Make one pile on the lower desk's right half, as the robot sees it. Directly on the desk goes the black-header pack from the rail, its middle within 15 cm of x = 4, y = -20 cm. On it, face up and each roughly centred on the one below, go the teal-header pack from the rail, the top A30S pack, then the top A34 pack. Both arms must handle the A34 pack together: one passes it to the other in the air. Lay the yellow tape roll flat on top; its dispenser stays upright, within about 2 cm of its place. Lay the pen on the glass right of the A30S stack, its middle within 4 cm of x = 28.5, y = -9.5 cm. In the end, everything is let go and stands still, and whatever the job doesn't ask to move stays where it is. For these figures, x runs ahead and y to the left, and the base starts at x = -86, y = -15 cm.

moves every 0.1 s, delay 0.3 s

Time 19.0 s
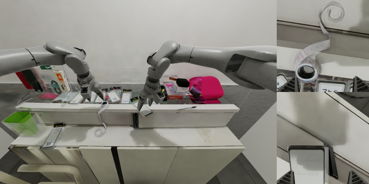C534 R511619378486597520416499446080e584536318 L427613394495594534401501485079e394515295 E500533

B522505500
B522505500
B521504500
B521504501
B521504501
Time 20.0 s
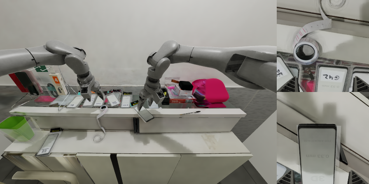C534 R510616376486597520416499446080e583532316 L426610392495594534401501484079e393511292 E500533

B507503500
hold
hold
hold
hold
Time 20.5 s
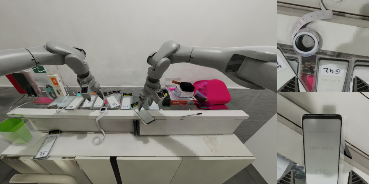C534 R513618376486597520416499446080e585536316 L429612393496594534401501485079e395513294 E500533

R499509504e497506500
R495529510e490518501
R492548510e484529500
R492544503e486527499
R495525498e494515499
R497508498
R499502499
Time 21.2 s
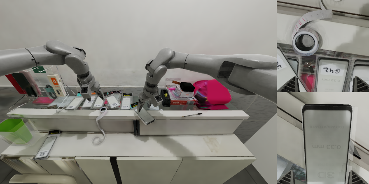C534 R512630381487597521416500446080e582541316 L429612393496594534401501485079e396513294 E500533

R500502499
R500502499
R500503499
R500502499
R500502499
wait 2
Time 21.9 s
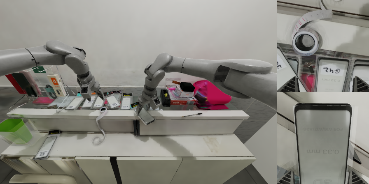C534 R511632381486597520416499446080e580543316 L429612392496594534401501485079e396513294 E500533

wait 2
R500500500500501500495
R500500500500501500495
R500500499500500500495
R500500499500500500495
R500500500500500500495
R501500500500500500495
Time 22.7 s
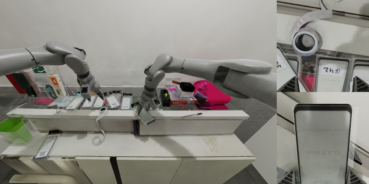C534 R511633381487597520415500447075e580544316 L429612392496594534401501485079e396513294 E500533

R501500500500500500495
R501500500500500500495
R500500500500500500508
hold
hold
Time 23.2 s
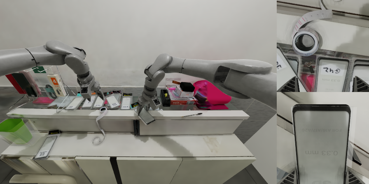C534 R511633381487597520415500447070e581544316 L429612392496594534401501485079e396513294 E500533

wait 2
R500489501e500494501
R500468501e501483503
R501460502e501478503
R501473504e501485502
R501489504
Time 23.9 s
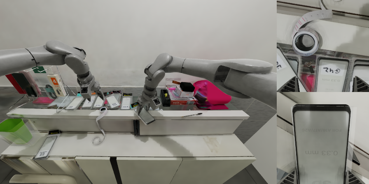C534 R511629379487597519415499447070e581542316 L429612392496594534401501485079e396513294 E500533

R500496502
R500497501
R500497501
R500497501
R500497501
R500498501
hold
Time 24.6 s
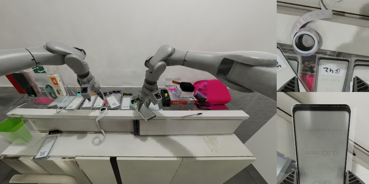C534 R511623380487597520415499447070e581538317 L429612392496594534401501485079e396513294 E500533

hold
hold
hold
hold
hold
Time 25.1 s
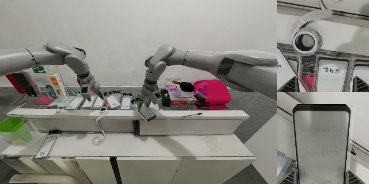C534 R511622381487597520415500447070e581538317 L429612392496594534401501485079e396513294 E500533

hold
R498499500e501499500
R495497500500501502500e502497500
R491494499501503503500e505495499
R488492499501506504500e508492499
R487490499501508505500e509488499
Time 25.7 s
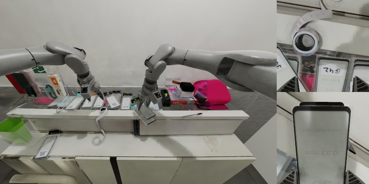C534 R510621381486597520415499447070e581537317 L429612392496594534401501485079e396513294 E500533

R486487499501509506500e511485498
R488486498500511506500e512483497
R491487497500513506500e513481497
R496488496499516505500e515479495
R502490494497518505500e516478494
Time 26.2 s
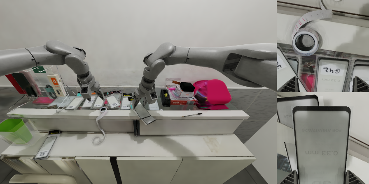C534 R503617378479595522410490458070e586531316 L429612392496594534401501485079e396513294 E500533

R509493492497520504500e517478493
R517496490496523503500e518477491
R524499487494524501500e517477490
R532502486494525500500e517478489
R539505482493526498500e518478488
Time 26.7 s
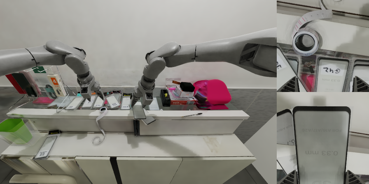C534 R503614372479595523402481490070e593521313 L429612392496594534401501485079e396513294 E500533

R545507477493527497500e517479487
R549508474493527495500e516481486
R551508470492527494500e515483486
R551508467492525494500e514484487
R550507466492523494500e514486486
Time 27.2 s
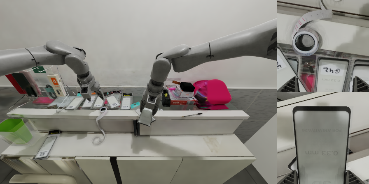C534 R522618360492598516408486536070e601512307 L429612392496594534401501485079e396513294 E500533

R546505466493520493500e512488488
R540504468494518493500e509490490
R533503471495514494500e508492491
R525502478496510496500e507494493
R515501486498507498500e504497495
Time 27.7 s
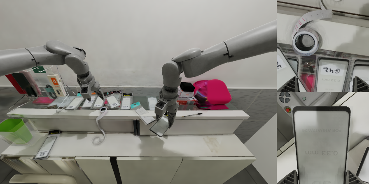C534 R544622343506600503428502569070e606505301 L429612392496594534401501485079e396513294 E500533

R508500494499504499500e502499498
R504501498
R503502498
R503502498
R503501498
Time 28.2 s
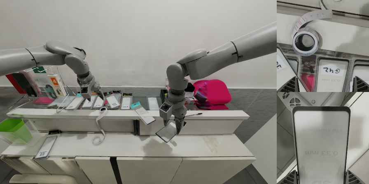C534 R550622337509600499435507575070e608503299 L429612392496594534401501485079e396513294 E500533

R503501498
R502501499
hold
R500504500e498501502
R496514500499505501500e493504507
R491528503498510502500e486509514
R490541506497514501500e479515520
R491552508498518500500e473521524
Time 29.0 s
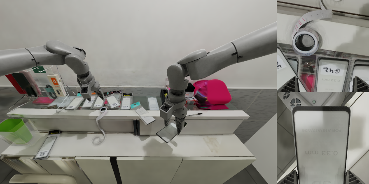C534 R550624337508600497437508578070e606505301 L429612392496594534401501485079e396513294 E500533

R493561509499520498500e468526525
R498567510501521496500e464532525
R503570510503520494500e462537523
R508568508504518492500e460540519
R510564505505516491500e460541515
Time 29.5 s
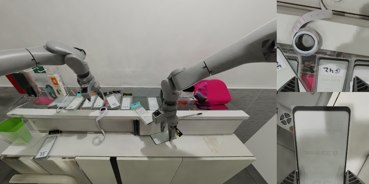C534 R546649342506600493467509594070e595514310 L429612393496594534401501485079e396513294 E500533

R510557501506514490500e461541510
R510548498505511490500e465538506
R508538496504508491500e470533503
R505528496504505493500e477525500
R502517496503502496500e486516500
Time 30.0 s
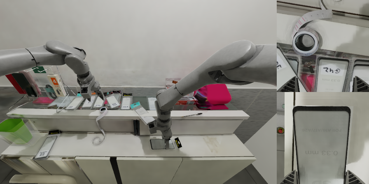C534 R551678345520598498497503600070e578531317 L429612393496594534401501485079e395513294 E500533

R500508497e494507500
R500503499
hold
hold
hold
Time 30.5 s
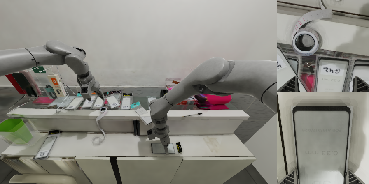C534 R553685344526596500502499600070e571539318 L429612393496594534401501485079e395513294 E500533

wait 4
R499500500500500500514
R499500500500500500511
R500500500500500500507
hold
hold
hold
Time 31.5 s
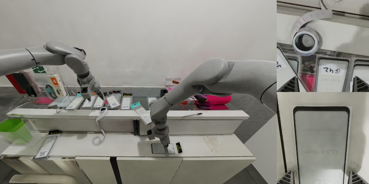C534 R553685344526596500502499600080e571538318 L429612393496594534401501485079e395513294 E500533

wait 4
R500495502500499500500e501495500
R502483507500496502500e507482501
R504465514499493503500e515462501
R504448517499490505500e522446498
R503435513499487506500e527434493
R503426503498485507500e531427485
R502423492498484507500e532426476
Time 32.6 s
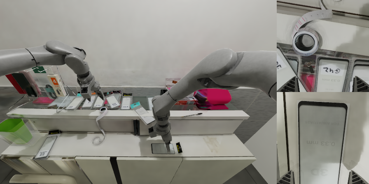C534 R554675346523597500493501600081e576526316 L429612393496594534401501485079e395513294 E500533

R501425482497483506500e531430469
R500432473497483505500e528440465
R499442471497485504500e525451465
R499456474498488503500e519464470
R499472484499492502500e512478480
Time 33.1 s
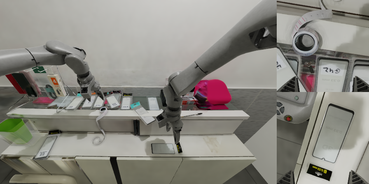C534 R556641338513599499465506594081e589497308 L429612392496594534401501485079e395513294 E500533

R499487494500496501500e505490490
R500495500
hold
hold
hold
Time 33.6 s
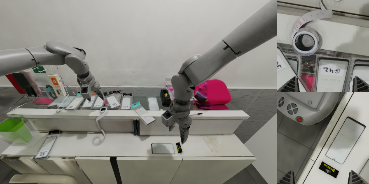C534 R556629331511599498455507589081e595485298 L429612392496594534401501485079e395513294 E500533

R497499505501498500500e499499500
R490499518504495502500e496500502
R479498537507490504500e493501504
R468497554511485506500e490502507
R458494564513481507500e487503509
R448490568514476508500e484504510
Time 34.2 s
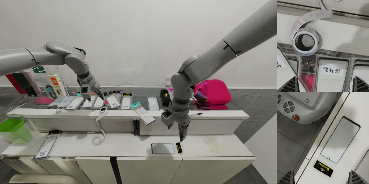C534 R553629338508600504448501586081e594485299 L429612392496594534401501485079e395513294 E500533

R440486567514472508500e481504511
R435483560513469506500e479506512
R434483549512466505500e477507513
R435485535510465503500e476508512
R443490521508464500500e475509512
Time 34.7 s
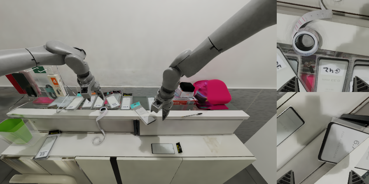C534 R528623372489595528419475553081e587487303 L429612392496594534401501485079e395513294 E500533

R451494509506464498500e475510511
R463499498503465495500e475511510
R477504491500468492500e475512510
R490507488498472490500e475512509
R502508487498475488500e477512507
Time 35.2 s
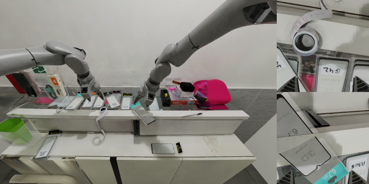C534 R504617383472592528404473491081e576491308 L429612392496594534401501485079e395513294 E500533

R510507488497479488500e479511506
R515505489496484488500e481511505
R518503492497487488500e483510504
R516501494498490490500e487508503
R512500495498494493500e490506502
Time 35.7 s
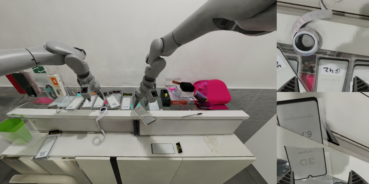C534 R508620379483598514412491454081e566495312 L429612392496594534401501485079e395513294 E500533

R506500496498497496500e493504501
R501501498e496502501
R499502499
R499502499
hold
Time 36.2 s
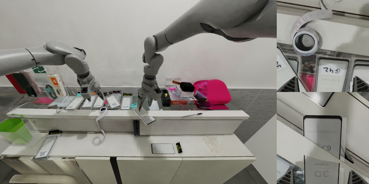C534 R514619377493599510416500445081e561499313 L429612392496594534401501485079e395513294 E500533

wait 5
R499514502e500508503
R498541505500502500500e497526509
R497549506e497531510
R496530501e498519505
R497509500
R499502502
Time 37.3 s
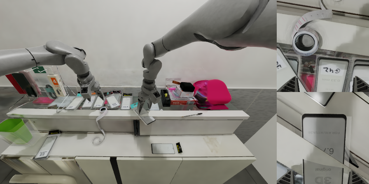C534 R514631378494599510416500446081e560504315 L429612393496594534401501485079e395513294 E500533

R498502502
R499501502
R499501502
R499501502
R499501502
R499501502
R499501502
R499501502
R499501502
R499501502
R499501502
R499501502501501501495
R499501502501501501495
R498501501500501501495
R497501500500500501495
R497501500500500501495
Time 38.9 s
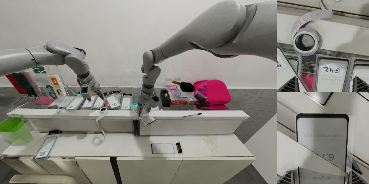C534 R514633379494599511415500447076e560507316 L429612393496594534401501485079e396513294 E500533

R497501500500500501495
R497500500500500501495
R497500500500500500495
R497500500500500500495
R498500500500500501508
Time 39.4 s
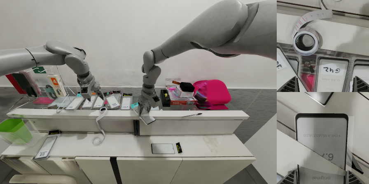C534 R514633379493599511415500447070e560507316 L429612393496594534401501485079e395513294 E500533

hold
hold
hold
hold
hold
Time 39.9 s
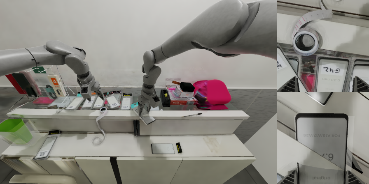C534 R513633379493599511415500447070e560506316 L429612393496594534401501485079e395513294 E500533

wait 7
R498490500e499496499
R498470500e499485496
R497463501e499482495
R496476502e499489497
R496490501
R496497500
R496498500
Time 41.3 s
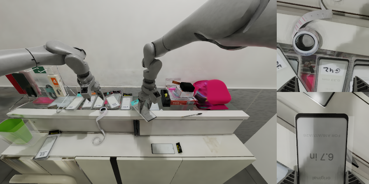C534 R514624379494599511416500446070e560502314 L429612393496594534401501485079e395513294 E500533

R495498500
R495498500
R497498501
hold
hold
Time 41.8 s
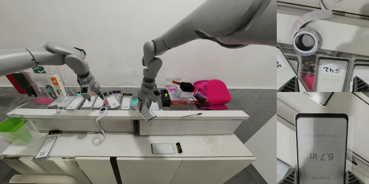C534 R513623378493599511416500446070e560501314 L429612393496594534401501485079e395513294 E500533

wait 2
R498500501500501500500e499501501
R493500503501503503500e502499500
R488499507503505505500e507497500
R484496513504508508500e512494499
R481492516505512510500e515492498
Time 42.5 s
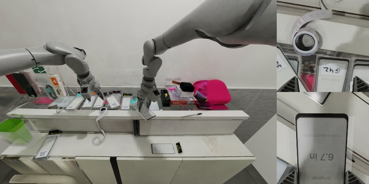C534 R511623379491599511415498448070e561501314 L429612393496594534401501485079e395513294 E500533

R484488520506517511500e519489497
R488485521506521512500e522488495
R498483521505525511500e525487494
R509483518503530510500e526488493
R522485512500533508500e526488491
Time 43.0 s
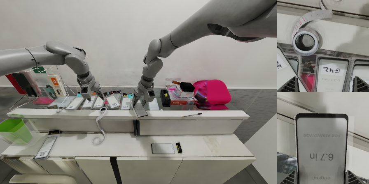C534 R502618386478595523406485470070e568497312 L429612393496594534401501485079e395513294 E500533

R535490501497535505500e527489490
R545495487493536502500e527489489
R552501471490536500500e526490488
R554505456487535499500e526491488
R553507442484533497500e524493488
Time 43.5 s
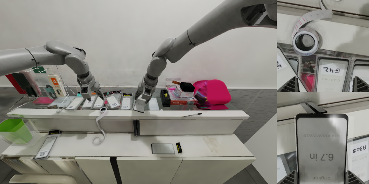C534 R512612387483593532407474527070e581491308 L429612393496594534401501485079e396513294 E500533

R549507433483530495500e522494488
R542505428483526495500e519496489
R535502429483521495500e517497490
R527499438485516495500e514498492
R519498452489512496500e510498494
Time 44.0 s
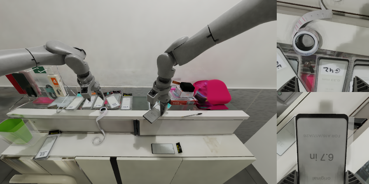C534 R535615356500600509436493577070e591488302 L429612393496594534401501485079e396513294 E500533

R512499470494507498500e506499496
R506500488497503499500e503499498
R504501496
R504501499
R504502498
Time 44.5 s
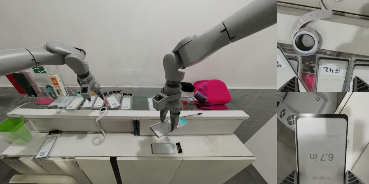C534 R542614336504600493451508587070e596487299 L429612393496594534401501485079e396513294 E500533

R503502498
R503502498
R502501498
R502501499
hold
R500507500500501500500e497502503
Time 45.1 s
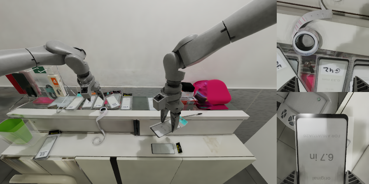C534 R543614336504600492451509587070e596487299 L429612393496594534401501485079e396513294 E500533

R497522503499506501500e492509510
R495544506498511501500e484519520
R496564509498515500500e477530528
R500579510499518498500e471540531
R506589510501519496500e468547531
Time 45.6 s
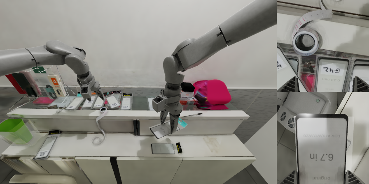C534 R541622337502600491459510591070e592491303 L429612393496594534401501485079e396513294 E500533

R512593509503518494500e466553528
R516590506505516493500e466556523
R517581503506513492500e468554516
R516568500506509492500e471549511
R512552499505506493500e477539506
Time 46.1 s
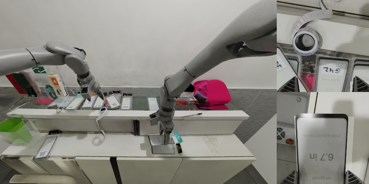C534 R545663344505600494491507599070e579510315 L429612393496594534401501485079e395513294 E500533

R507532498503503496500e485526503
R503514498e494512501
R501505499
R499502501
hold
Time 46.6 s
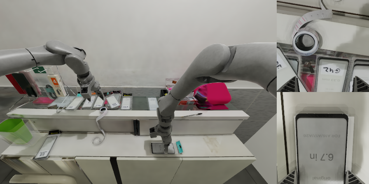C534 R551684344514599500502500600070e570526319 L429612393496594534401501485079e395513294 E500533

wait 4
R499500500500500500520
R499500500500500500520
R499500500500500500513
hold
hold
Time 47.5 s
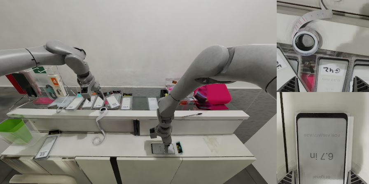C534 R550685344514599500502500600087e569527319 L429612393496594534401501485079e395513294 E500533

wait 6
R500497500e503498500
R499486501499503503500e512490499
R496470504498505507500e526477497
R489452507497506511500e538467492
R479437509497506515500e546462486
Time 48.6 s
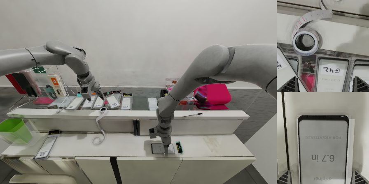C534 R550683343513599499504501600089e573524318 L429612393496594534401501485079e395513294 E500533

R472423511498505518500e552459479
R465411512500503520500e555460472
R462403512502501521500e554464465
R464402510504499521500e551470462
R467405507506497519500e545478461
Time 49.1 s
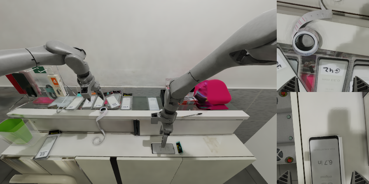C534 R537651345487599494510508599089e592509310 L429612393496594534401501485079e396513294 E500533

R472416504507495516500e537485465
R481434501506496512500e527491472
R489458500504497507500e517496482
R496481501502498503500e508499492
R501496501
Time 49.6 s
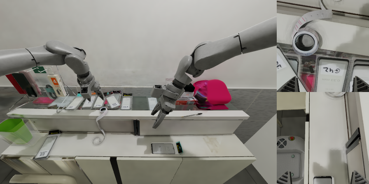C534 R522609347459591500504502600089e610499295 L429612393496594534401501485079e396513294 E500533

hold
hold
hold
hold
hold
L506501502e503499504
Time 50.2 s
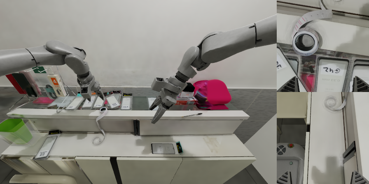C534 R520605347457590501502500600089e613498292 L429612393496594534401501485079e396513294 E500533

L523502504499498497500e509496510
L544503507498497495500e518492518
L558502509499495494500e526487524
L564503509499493495500e533482526
L560501509499491497500e540477526
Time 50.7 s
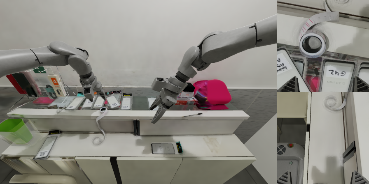C534 R521605347457590501502500600089e613498292 L437614393498595532402504482079e400511298 E500533

L548500509500489500500e544475524
L532498510501487503500e544474519
L517496510502487505500e542475514
L505494511503487506500e537478509
L498493511504490505500e529482505
